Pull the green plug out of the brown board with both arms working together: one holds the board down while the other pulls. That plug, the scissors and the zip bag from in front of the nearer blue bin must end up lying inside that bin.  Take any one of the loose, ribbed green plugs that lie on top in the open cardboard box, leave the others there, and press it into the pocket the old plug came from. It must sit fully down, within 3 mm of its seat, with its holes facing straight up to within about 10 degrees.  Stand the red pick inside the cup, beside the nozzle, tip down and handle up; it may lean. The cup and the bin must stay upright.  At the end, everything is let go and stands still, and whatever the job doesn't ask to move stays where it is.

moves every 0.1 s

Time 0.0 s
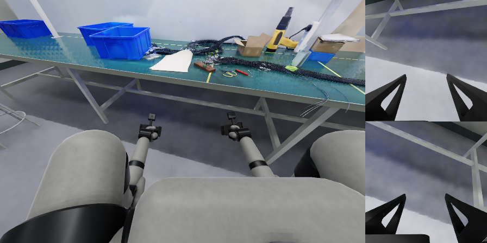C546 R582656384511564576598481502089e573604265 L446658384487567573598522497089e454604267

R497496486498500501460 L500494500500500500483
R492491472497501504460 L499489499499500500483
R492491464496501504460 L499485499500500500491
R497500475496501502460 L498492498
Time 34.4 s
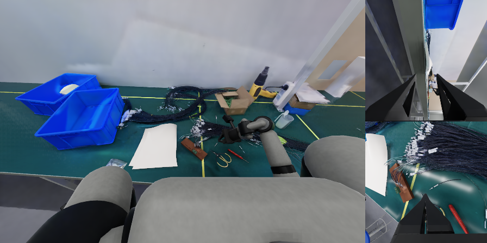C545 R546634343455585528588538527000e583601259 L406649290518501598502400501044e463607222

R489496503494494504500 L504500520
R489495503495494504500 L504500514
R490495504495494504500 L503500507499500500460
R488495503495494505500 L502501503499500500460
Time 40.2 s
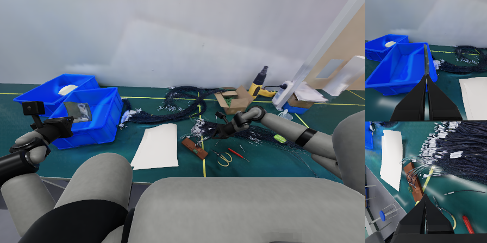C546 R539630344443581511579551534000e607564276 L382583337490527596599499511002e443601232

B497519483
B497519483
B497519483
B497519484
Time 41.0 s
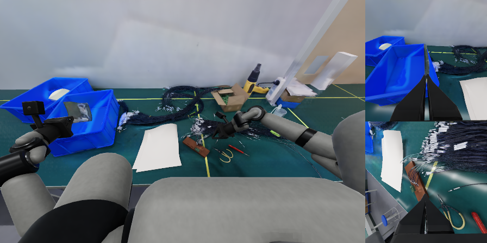C546 R539634344443581512579551534000e606567275 L382587338491527596599499510002e442605233

B497519483
B497519483
B497519483
B497519484
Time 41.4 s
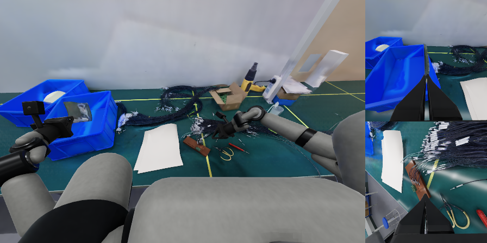C546 R544631342443581512579551533000e610564272 L387584337492527596600499509002e446602231

B497519484
B497519484
B497519483
B497519483
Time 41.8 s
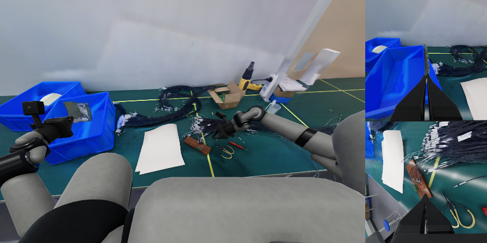C546 R540632347443581512579551534000e607565279 L383585341490527596599499510002e443603236

B497519483
B497519483
B497519484
B497519484
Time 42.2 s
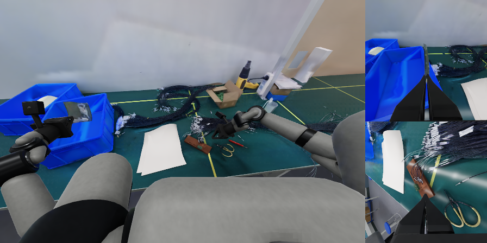C546 R543629345443581512579551534000e610562276 L386582339491527596600499510002e446599234

B497519484
B497518484
B497518483
B497518483
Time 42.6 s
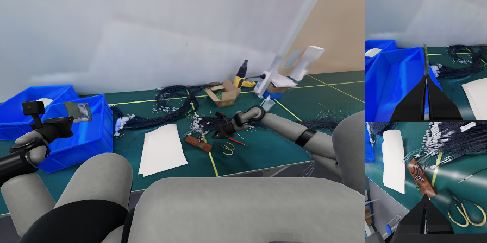C546 R541634347443581512579551534000e608567278 L384587341491527596599499510002e444604236

B497519483
B497519484
B497519484
B497519484
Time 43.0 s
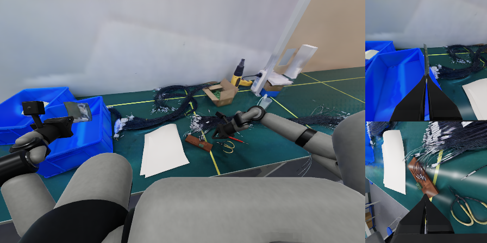C545 R541630346443581512579551533000e607563277 L383583342491527596600499509002e443601236

B497514488
B498509493
hold
hold
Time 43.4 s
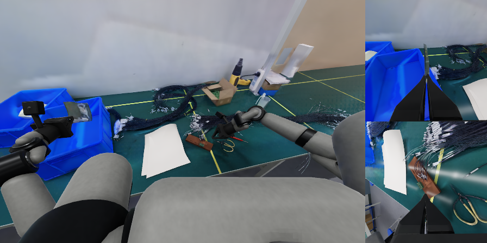C547 R540634345442581511579551535000e607567277 L382587337490527596599499511002e443604233

hold
hold
L495501501496502504498
L489502501491503508498
L485505501487503512498
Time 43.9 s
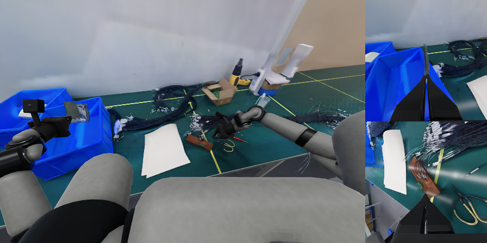C547 R540634345442581511579551535000e607567277 L379588338489533594599507509002e439601232

L484506502486504513498
L483507501486504513498
L484507502486504513498
L485508502486504512498
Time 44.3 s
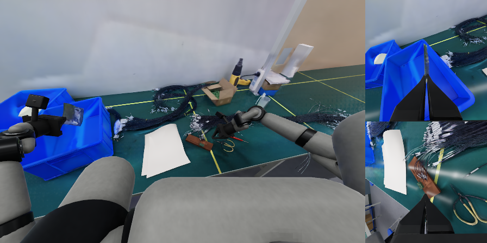C547 R540634345442581511579551535000e607567277 L372590338485548586596527502002e428594230

L485509502486505512498
L485514501485505513498
L486518500485504513498
L488522499485504513498
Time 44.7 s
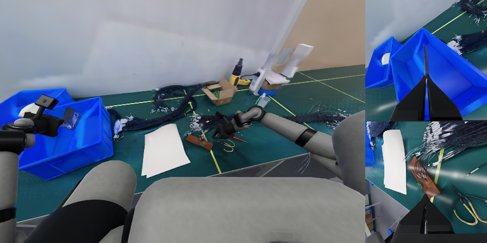C547 R540634345442581511579551535000e607567277 L365595339479561577589544490002e421586229

L489522498485504513498
L489523498485504512498
L489523498486504512498
L488524499486504512498
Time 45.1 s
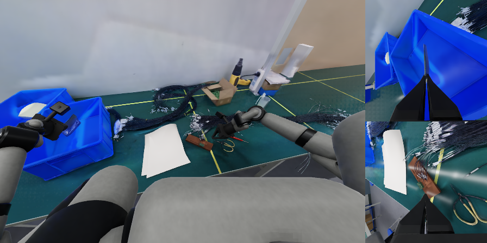C547 R540634345442581511579551535000e607567277 L361604338471570565580555476002e416580230

L487525500486504512498
L486527504487503512498
L487529508489502511498
L489530511491502509498e492490521
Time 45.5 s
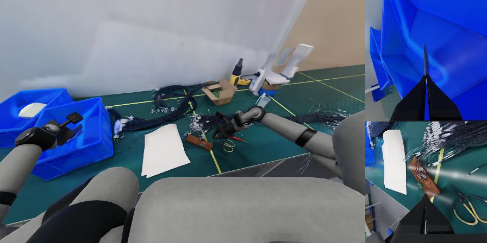C547 R540634345442581511579551535000e607567277 L356619339463577552570560462002e412574234

L488524514493503509498e493489524
L491515512496502507498
L493510507498500504498
L495507504500500502540
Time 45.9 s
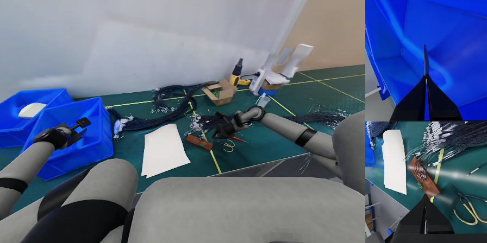C547 R540634345442581511579551535000e607567277 L353628343458577548565562456007e410572241

L497506503501500501540
L498506500500500500540
L499503501500500500532
L499501501500500501519
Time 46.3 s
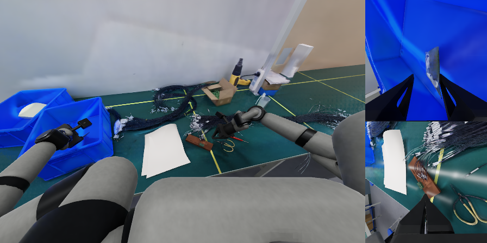C547 R540634345442581511579551535000e607567277 L353630343458577548564563456059e410572242

L499502500500500500508
L501496498
L503490496
L507480493
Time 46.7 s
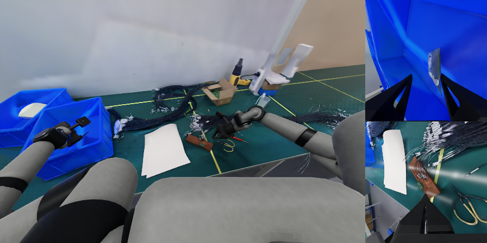C547 R540634345442581511579551535000e607567277 L353625343458576550564564457062e410572240

L510480487
L512481487499499498500
L514482489499498496500
L519484495501497491500
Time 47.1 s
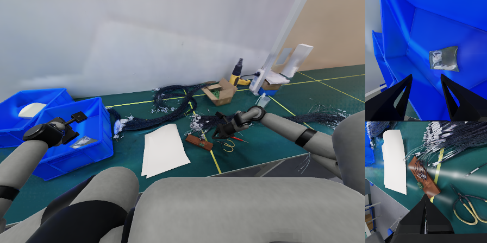C547 R540634345442581511579551535000e607567277 L358616340460577550566562458062e411573235

L523485499503495487500
L529486503505494483500
L530481506506494482500
L527480508506495484500
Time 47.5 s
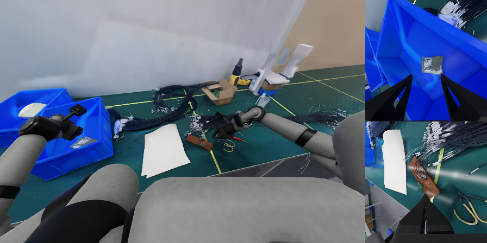C547 R540634345442581511579551535000e607567277 L368610341473581552581548467062e412575235

L524483506505495486500
L514492502503497491500
L505496501501499497500
hold
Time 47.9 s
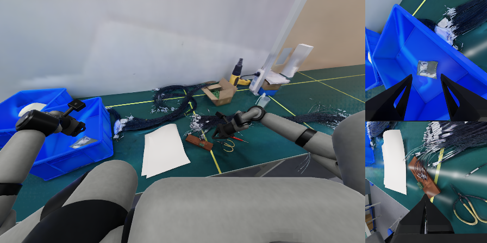C547 R540634345442581511579551535000e607567277 L373607342478581554586542472062e413576236

hold
L511499507502498493469
L520500514503497488469
L527498521505496485482
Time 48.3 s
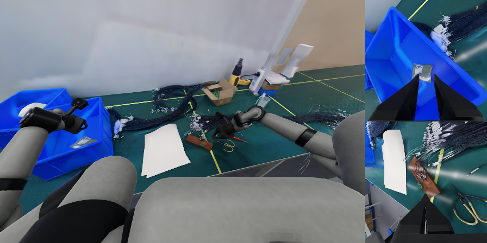C547 R540634345442581511579551535000e607567277 L378608346486582555591532475031e413577239

L527495523506494484500
L518494516505496489500
L519495515504497491500
L525499518504497489500
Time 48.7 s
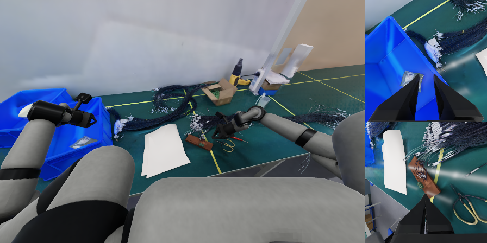C547 R540634345442581511579551535000e607567277 L387608353496580560597518482031e415580245

L522501515503499490500
L521499513503502494500
L526503513502505496500
L531507514501507496500
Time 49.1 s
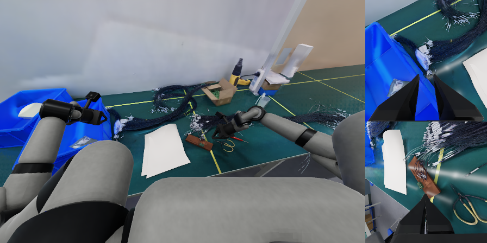C547 R540634345442581511579551535000e607567277 L397610358506579562597510478031e417582249

L532506514501508497500
L532504515502510498500
L535504515502511499500
L523503510501507499500
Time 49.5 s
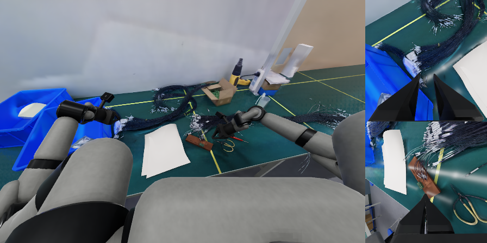C547 R540634345442581511579551535000e607567277 L410614363516578561594507466031e417582252

L523503511502507499500
L528504513502509499500
L534508514501510498500
L517503509501505499500
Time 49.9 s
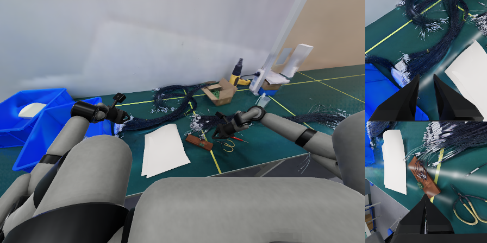C547 R540634345442581511579551535000e607567277 L422616368525576560589506455031e418582255

L517501510501505500500
L525504512501508500500
L534507514501511499500
L517502510501506499500
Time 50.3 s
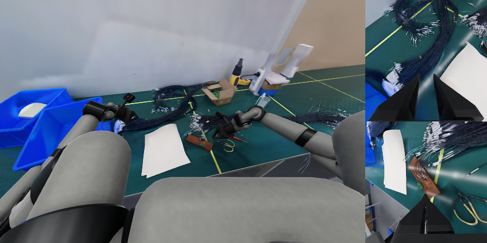C547 R540634345442581511579551535000e607567277 L432619372532575557584506446031e418581259

L519501507501507499500
L527503507501511500500
L532506505500512499500
L529503500499513500500
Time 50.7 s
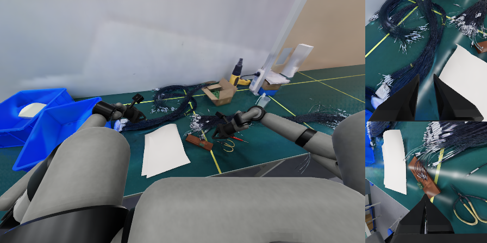C547 R540634345442581511579551535000e607567277 L443621374541575552575505434031e419580262

L531501495499516501500
L522500495499511501500
L519500494499511502500
L529501491499516502500
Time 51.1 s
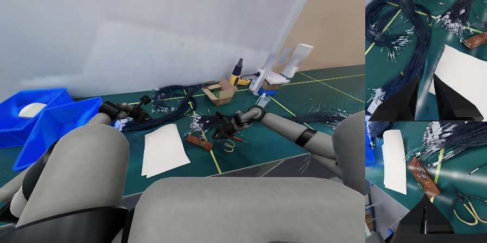C547 R540634345442581511579551535000e607567277 L453622372549576543562504421031e418578264

L522500493499512501500
L520499494499511502500
L527500492499516503500
L523500493499513501500
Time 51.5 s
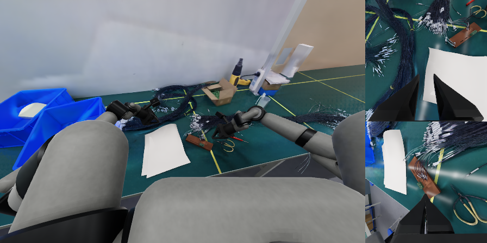C547 R540634345442581511579551535000e607567277 L464623368555578531545504411031e418575266

L521499494500512501500
L527502492499515502500
L522501493499511500500
L521499495499511500500
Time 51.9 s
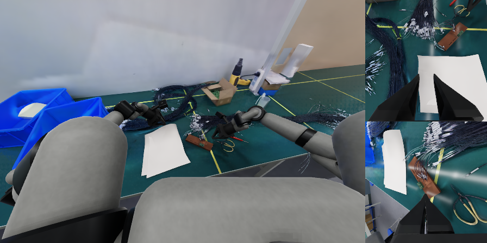C547 R540634345442581511579551535000e607567277 L473624365558579521529504404031e419575269

L526501492498515502500
L522500494499511501500
L523498495500511501500
L526502492499515502500
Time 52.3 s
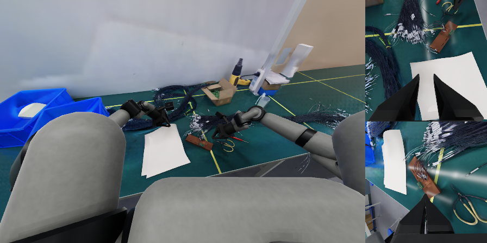C547 R540634345442581511579551535000e607567277 L482625362559580509511502401031e421574273

L524500493499513501500
L524499494499512500500
L527502491499515501500
L523502492499511501500
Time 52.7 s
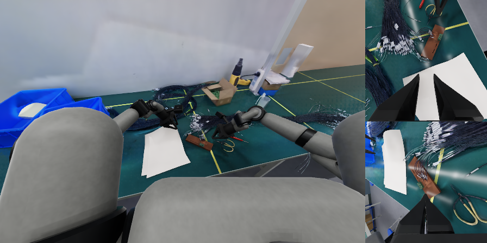C547 R540634345442581511579551535000e607567277 L493627358559581496492501400031e425575278

L524502490500511500500
L525505488500514501500
L524505487500512501500
L525503488500511500500
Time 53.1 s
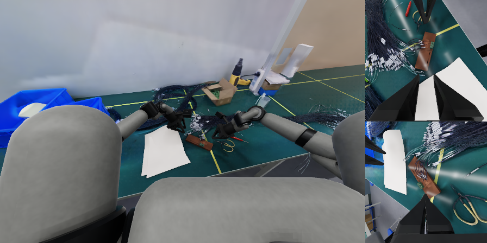C547 R540634345442581511579551535000e607567277 L503629354557581487476501403031e429576281

L522503489500511500500
L522503490500511500500e509496511
L519503490500509500500e507494509
L512501496501506501500
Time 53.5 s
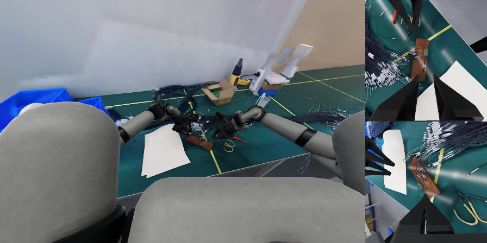C547 R540634345442581511579551535000e607567277 L510631349554581479463500407031e432576284

L510500498501505500500
L510501496500505500500
L508502495500504500500
L507501496500504501500
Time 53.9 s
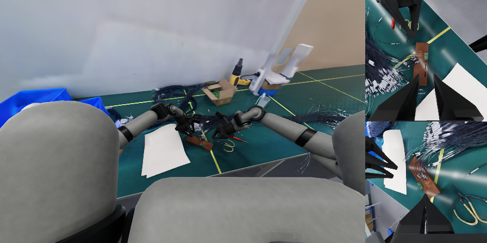C547 R540634345442581511579551535000e607567277 L514631348554581477459501409031e434576286

L506501496500504501500e503493506
L507501496500504500500e502492507
L506499499
L503499500
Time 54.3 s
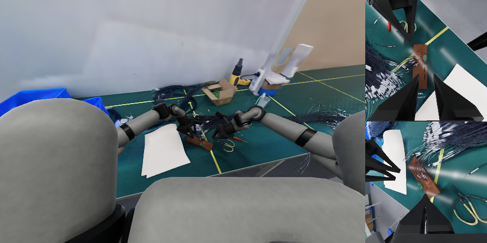C547 R540634345442581511579551535000e607568277 L515632347552582474455501411031e435575287

L503499499
L502499499
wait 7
R496507499497500500500 L506504498500501500500
R492516499493500499500 L511510495
R487523498490499498500 L516515493
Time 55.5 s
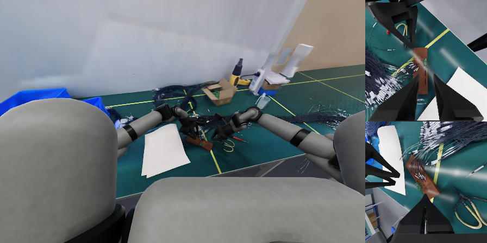C547 R538639345443582506579553531000e604570279 L519633346552581474454502411031e437576288

R485524499490499497500 L516516493
R488518500493499498500 L516518492
R492514500496499498500e488498512 L515518492
R496510500e495493508 L512516495
